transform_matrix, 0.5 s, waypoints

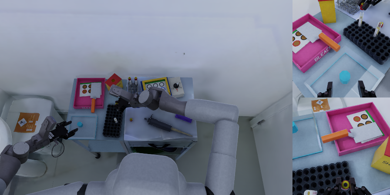R 440 165 107, 18 69 -70, 96 -26 0, 15. L 314 384 101, 58 -57 -57, -70 -71 0, 47. Camera 30 -1 1134, 40 1 -92, 2 -100 0
right matrix: 0.186 0.965 0.185 0.440 0.679 -0.263 0.686 0.165 0.710 -0.002 -0.704 0.107; gripper: 0.015
left matrix: 0.406 -0.703 0.584 0.314 -0.405 -0.711 -0.574 0.384 0.819 -0.003 -0.574 0.101; gripper: 0.047

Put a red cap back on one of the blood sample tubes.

right matrix: 0.187 0.965 0.181 0.440 0.679 -0.261 0.686 0.167 0.710 -0.006 -0.704 0.091; gripper: 0.000
left matrix: 0.406 -0.704 0.583 0.314 -0.405 -0.710 -0.575 0.384 0.819 -0.003 -0.574 0.101; gripper: 0.048
